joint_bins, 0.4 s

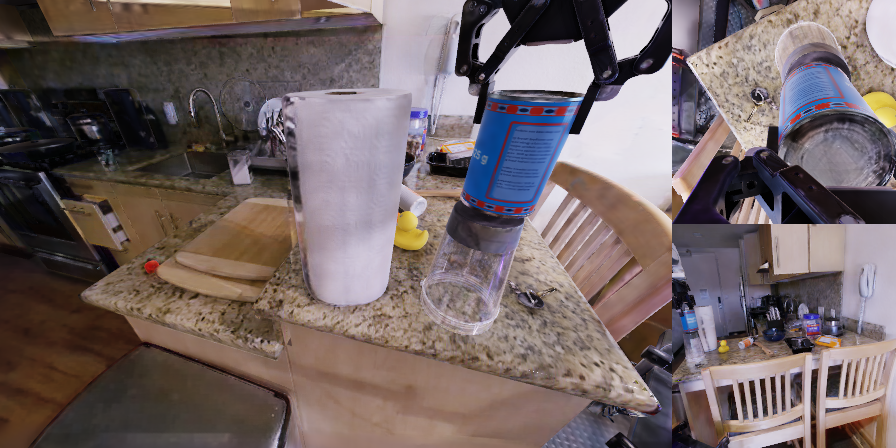R joints 23 -10 9 -108 -5 95 109, 431 248 256, 1 -11 -99, 98 22 -2, 74. Camera 328 543 303, 70 -49 -53, -58 -81 -2

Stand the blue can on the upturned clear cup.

128 128 128 128 128 128 128 98
